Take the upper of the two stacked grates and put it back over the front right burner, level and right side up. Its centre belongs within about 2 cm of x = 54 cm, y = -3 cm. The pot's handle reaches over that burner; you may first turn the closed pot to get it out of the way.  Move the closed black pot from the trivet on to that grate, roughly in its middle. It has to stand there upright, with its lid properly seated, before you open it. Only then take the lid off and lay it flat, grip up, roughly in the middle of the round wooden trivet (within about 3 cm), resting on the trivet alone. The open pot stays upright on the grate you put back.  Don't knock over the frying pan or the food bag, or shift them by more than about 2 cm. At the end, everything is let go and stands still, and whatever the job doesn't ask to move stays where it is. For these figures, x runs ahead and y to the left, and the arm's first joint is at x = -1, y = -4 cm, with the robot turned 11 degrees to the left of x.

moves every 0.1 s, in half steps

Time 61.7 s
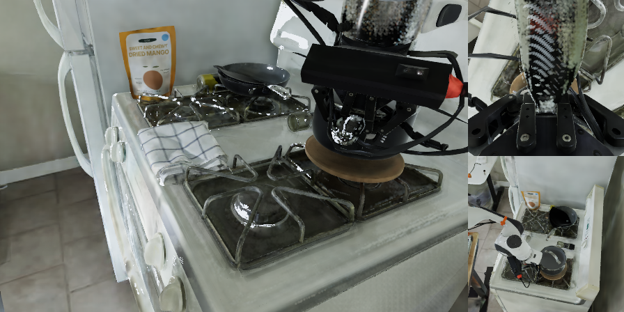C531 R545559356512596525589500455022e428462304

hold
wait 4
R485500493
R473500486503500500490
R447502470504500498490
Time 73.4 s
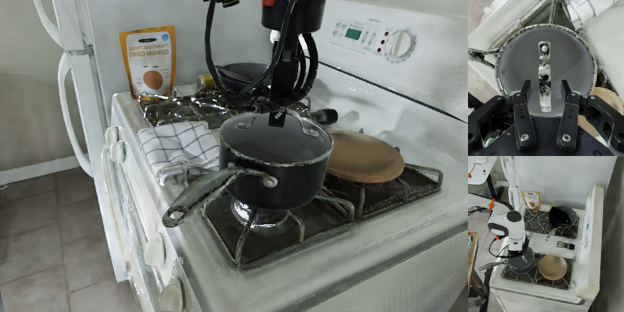C531 R515549355498600499485499401040e414456299

R501506498504500495460
R498504499503500497465
R497500497501500498474
R496498499501500498482
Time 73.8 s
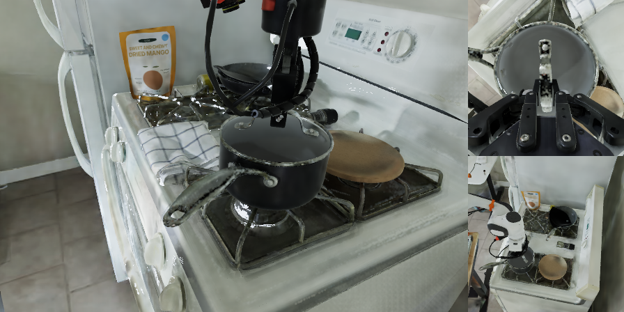C531 R515550355500600500485500401017e413456299

R496498499501500498483
R496498499501500498483
R497498500500500500483
hold
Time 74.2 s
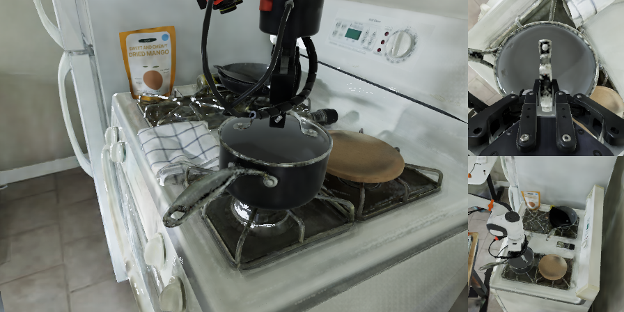C531 R515550354500600500485500401017e412455299

hold
hold
hold
R499484502
R499470502
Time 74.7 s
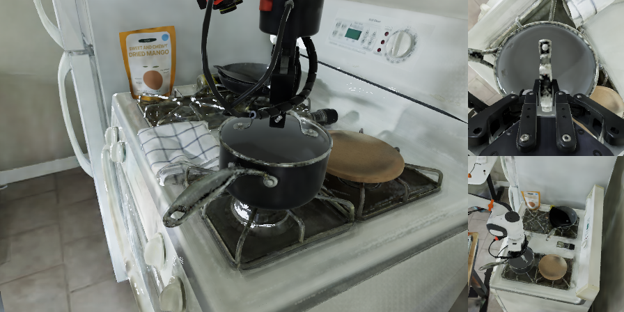C531 R515550354501600500485500401017e412455298

R499458502
R499448502
R500454503
R500466503
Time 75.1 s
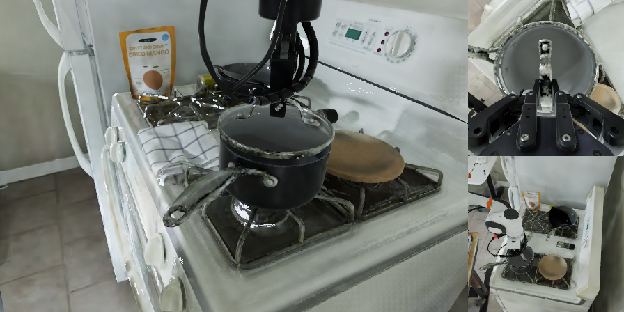C531 R514546354501600500485500401017e411455298

R502478504
R502486504
R502488504
R502488504
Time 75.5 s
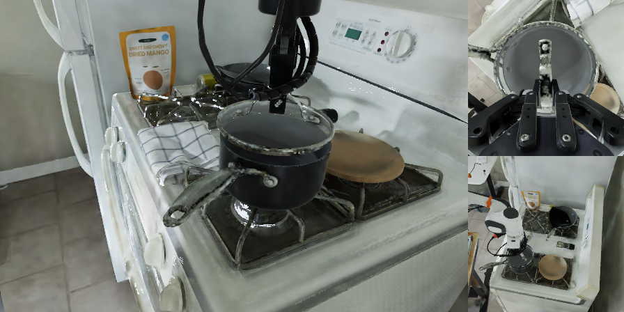C531 R514545354501600499485500401017e410455298

R503490505
R503492505
R505498504
R503502503
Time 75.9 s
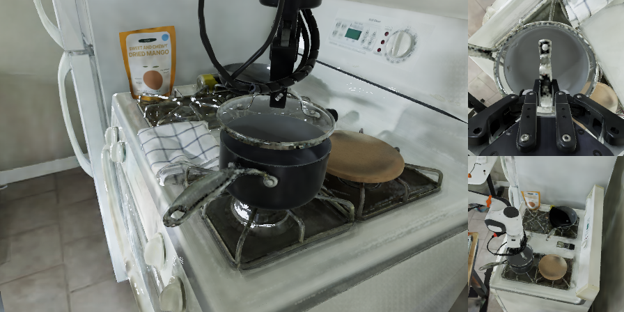C531 R514543354500600500485500401017e410455298

R503506503
R502506501
hold
hold
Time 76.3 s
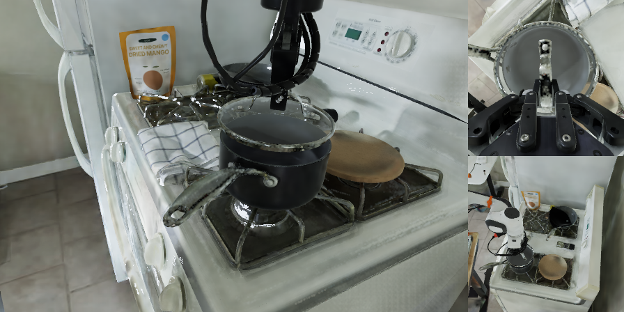C531 R514544354500600500485500401017e411455298

hold
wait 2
R518498509
R535498520
R556500535
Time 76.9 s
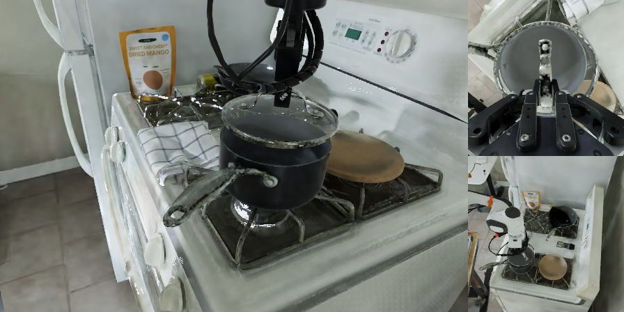C531 R517543356500600501485501401017e413456299

R575504544
R586506549
R594508549
R598506550
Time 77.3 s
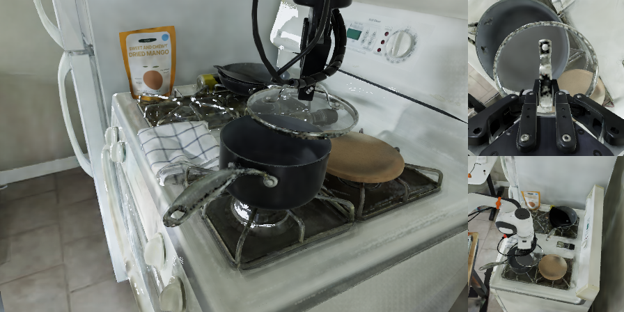C531 R527543364500600502486502401017e424460303

R598506550
R580504538
R581504537496504499490
R584502539496504499490
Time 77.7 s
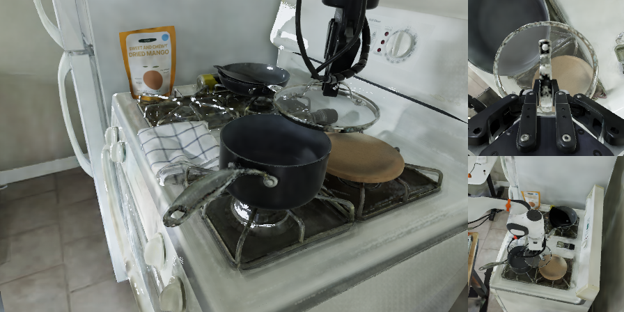C531 R538544371499600503486502401017e436466308

R591500543494504498490
R578500534494504498490
R579514535494504498490
R582526538494504498490
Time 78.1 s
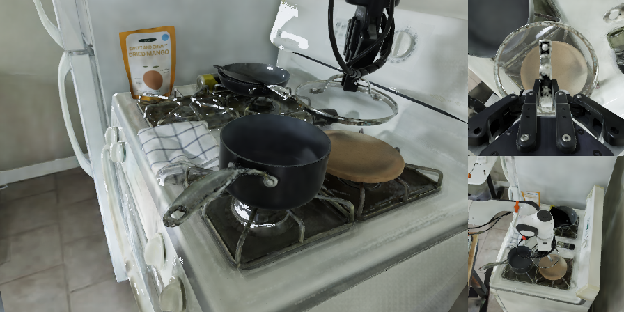C531 R547544377499600502486502401017e446475313

R585532538494504498490
R570558528496504499490
R553578517497504497490
R537584504494504498490
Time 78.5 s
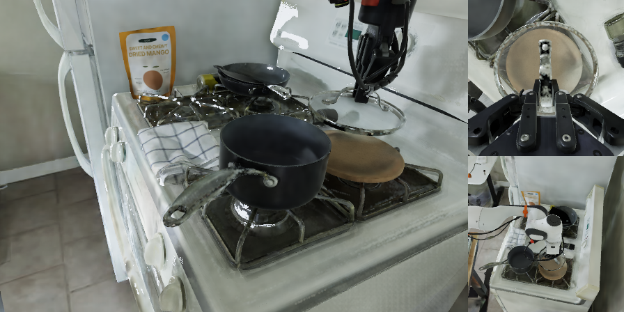C531 R554552382498600502487502401017e454486318

R530576498495504496490
R524560496497504495490
R519548495498504493490
R516540493498504493490
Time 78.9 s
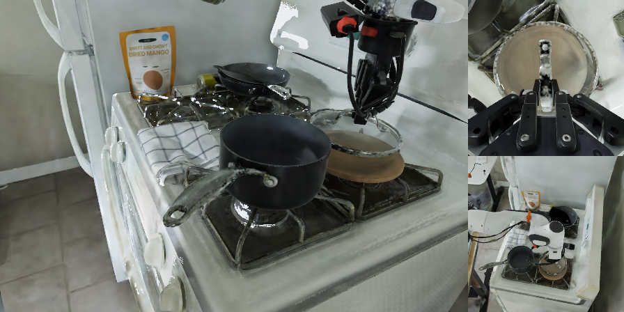C531 R557562383497600502486501401017e456490319

R510534490495504493490
R509530489497504495490
R506526489497504495490
R507524488497504495490
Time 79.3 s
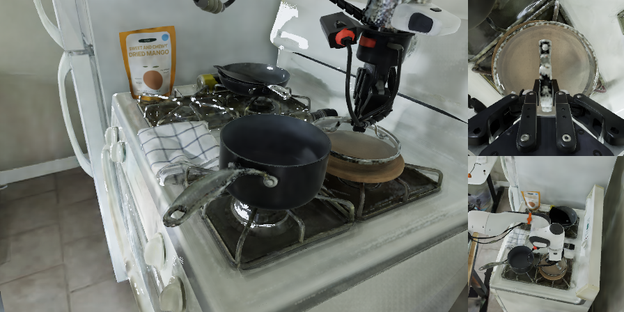C531 R557565383498600502486502401017e457490319

R506526487497504495490
R504526488497504495490
R504522488497502495490
R504516488495502496490
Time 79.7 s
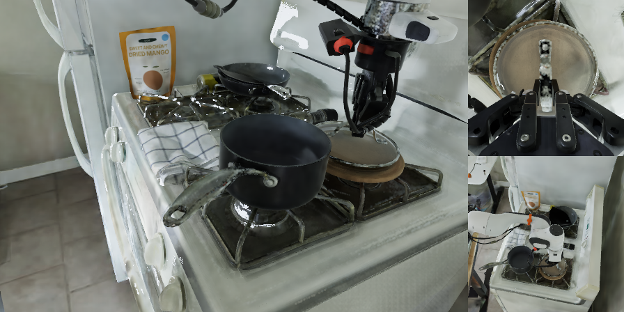C531 R557568383498600502486502401017e457490319

R506510489497504495490
R507508488497504495490
R507508488497504495490
R506508489497504495490
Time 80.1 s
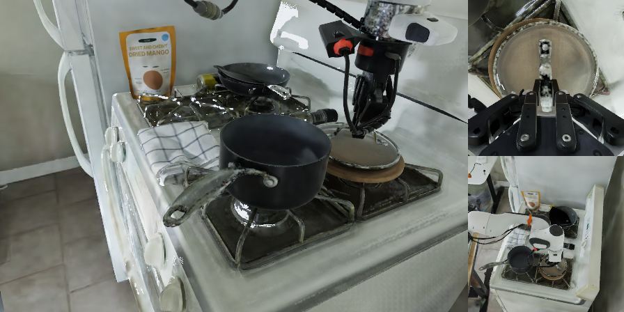C531 R558568383498600502486501401017e457490319

R503506490495502496490
R499502492
R498498493
R497496497
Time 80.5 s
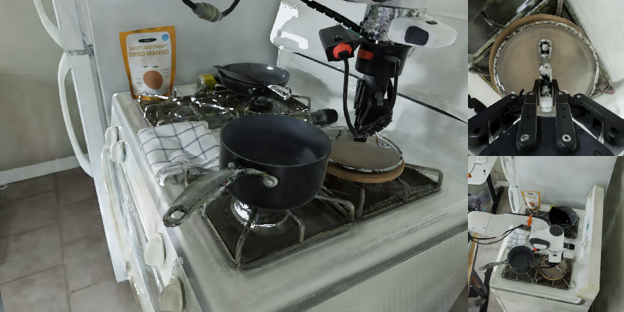C531 R558569382500600500485500401017e457490319

R497496497
R497496497
R498496499
hold
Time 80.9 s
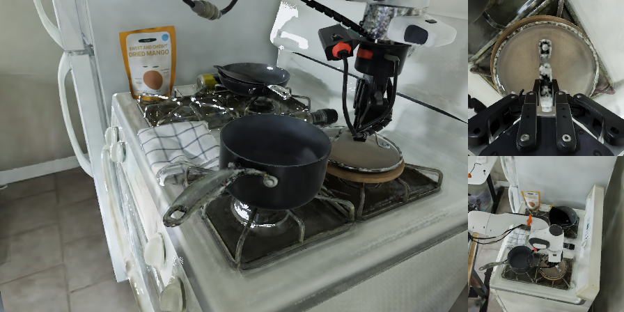C531 R558569382500600500485500401017e456490319

hold
hold
hold
hold
R500500500500500500539
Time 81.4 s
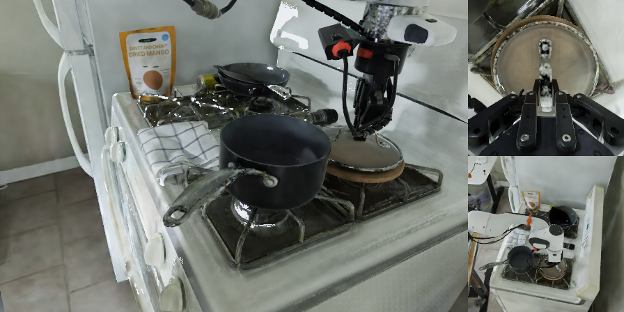C531 R558569382500600500485500401017e456490319

R500500500500500500539
R500500500500500500539
R498504499500500500531
R498510499500500503523
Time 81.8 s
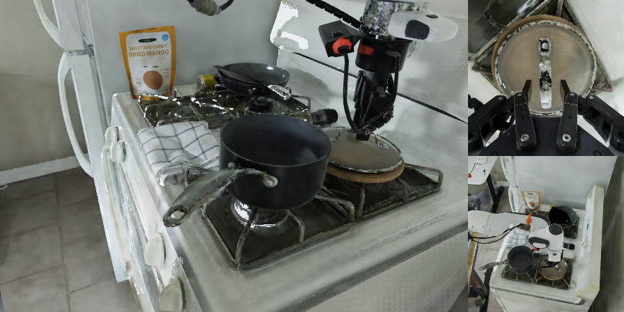C531 R558568382501600500485500401046e456489319

R498512499500500503514
R498510499502500501506
R500506500
R502504501
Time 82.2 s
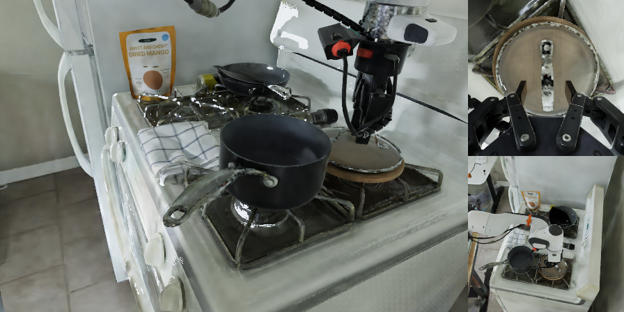C531 R558569381500600499485499401056e456489319

R502502504
R502500504
R501500506
R499500504
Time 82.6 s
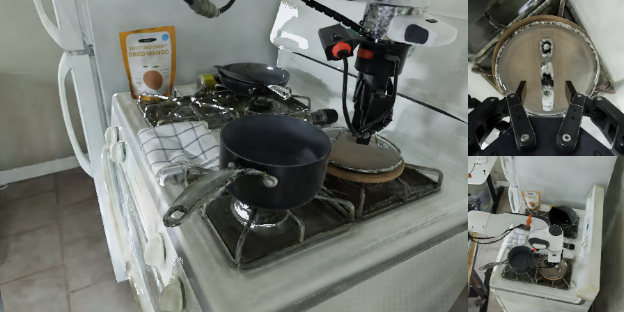C531 R558569381500600500485500401056e456489319

R499500504
R499486504500500500506
R497470503500500500506
R496438502500500500517
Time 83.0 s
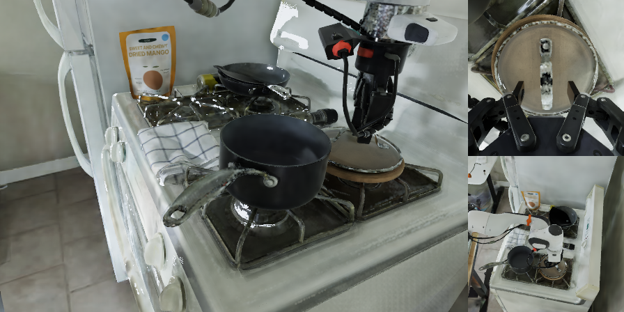C531 R558568381501600500485500401063e456489319

R494406501499500502512
R478382492500500503519
R466370488499500504510
R446374477499498504510
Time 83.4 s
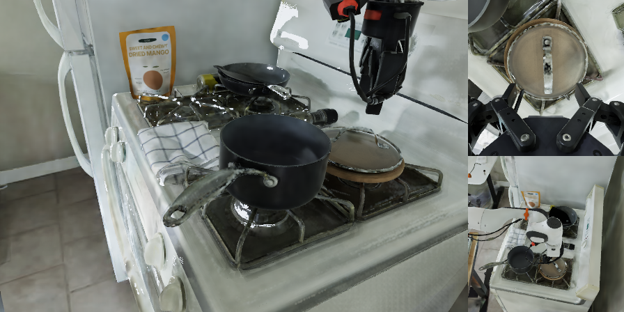C531 R557552380502600501484501401082e453485318

R430380469
R422396466
R417410459
R429434461
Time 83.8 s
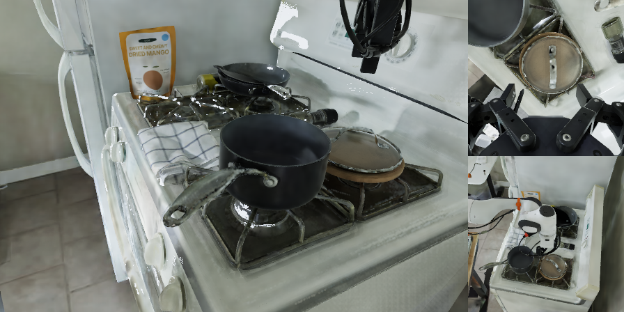C531 R549536377502600501484501401084e446476315

R439452464
R457476473
R471492482
R480500487
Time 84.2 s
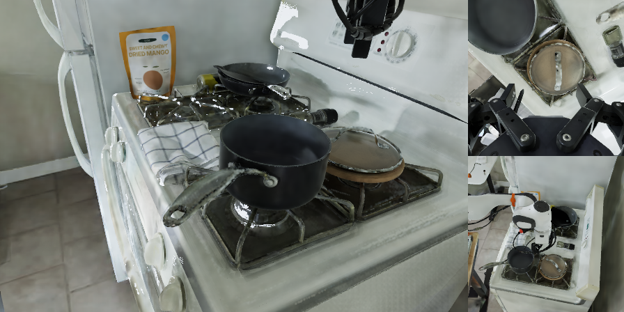C531 R544531375502600500484500401084e441471312

R485500490
R488498493
R489496494
R492494494
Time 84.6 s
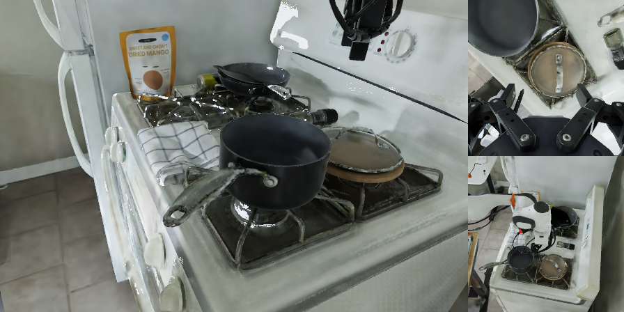C531 R543532374500600500485500401084e441471312

R492494494
R495496496
hold
hold
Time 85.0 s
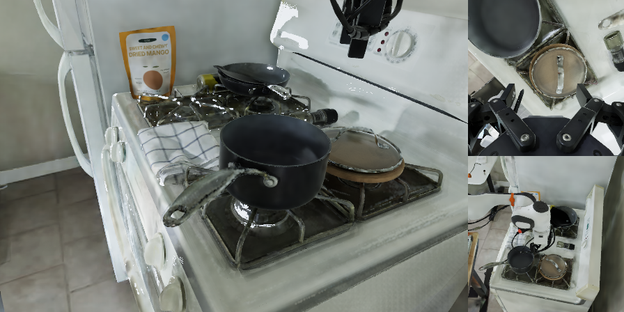C531 R542531373500600500485500401084e441471311

hold
hold
hold
hold
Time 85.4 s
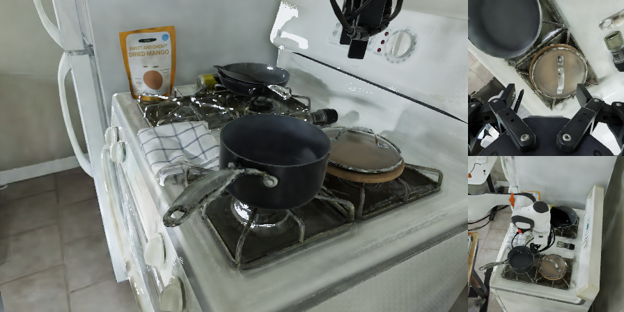C531 R542531373500600500485500401084e441471311

hold
hold
hold
hold
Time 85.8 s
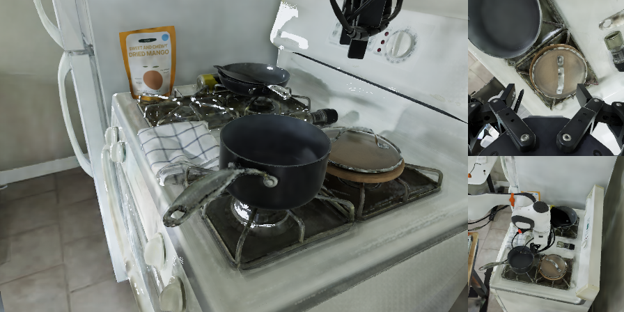C531 R542531373500600500485500401084e441471312

hold
hold
hold
hold
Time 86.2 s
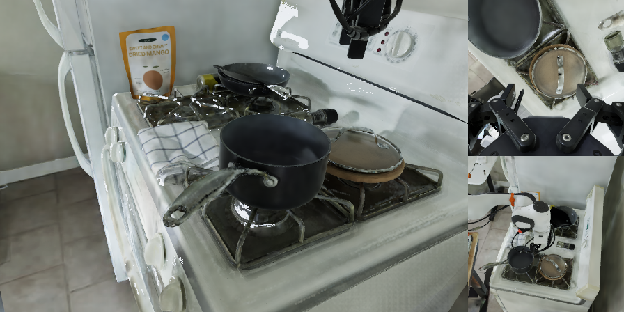C531 R542531373500600500485500401084e440471312

done
